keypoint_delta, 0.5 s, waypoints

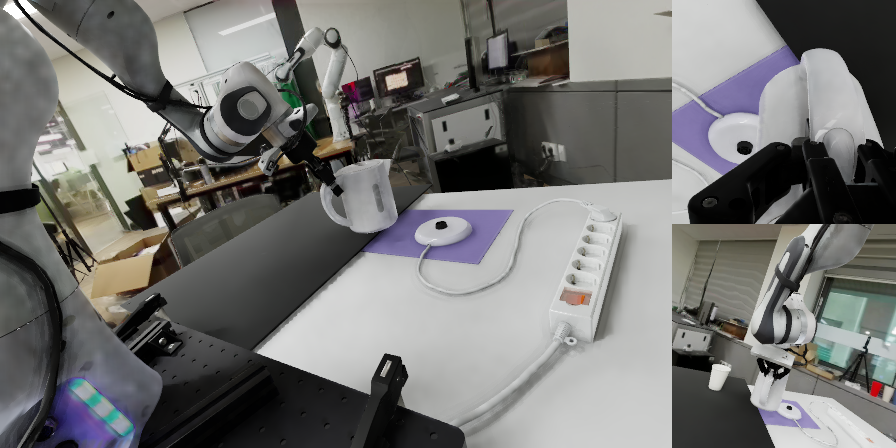R -61 207 796, 38 92 11, -28 0 96, 19. Camera 382, -10 34 93, 96 28 0

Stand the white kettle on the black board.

R399497592493496468523497434
